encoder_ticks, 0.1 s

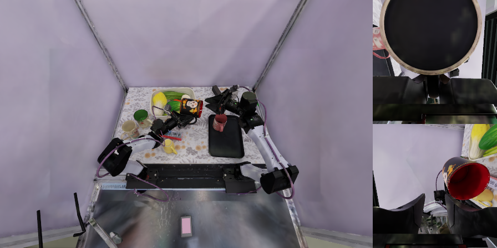R joints 14 65 63 -7 -40 77, 287 -91 390, 58 81 -11, 5 -16 -99, 46. L joints -37 80 31 59 18 -92, 264 -3 287, 55 -82 18, -13 13 98, 15. Camera -181 11 972, 51 1 -86, 1 -100 -1
2209,2785,2764,1970,1593,2929,46,1623,2953,2395,2722,2258,1006,15

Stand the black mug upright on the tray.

2212,2786,2767,1969,1595,2928,46,1624,2951,2393,2798,2260,1009,0
